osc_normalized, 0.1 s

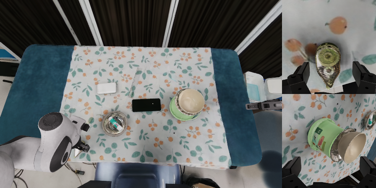R 442 -433 253, 10 70 -70, -28 70 66, 85. L 269 300 31, -20 6 -98, -32 -95 1, 62. Camera 251 -2 828, 36 1 -93, 4 -100 1

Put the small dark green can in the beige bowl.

[0.000, 0.000, 0.000, 0.000, 0.000, 0.000, -1.00, 0.002, 0.002, -0.003, 0.000, 0.000, 0.000, -0.36]
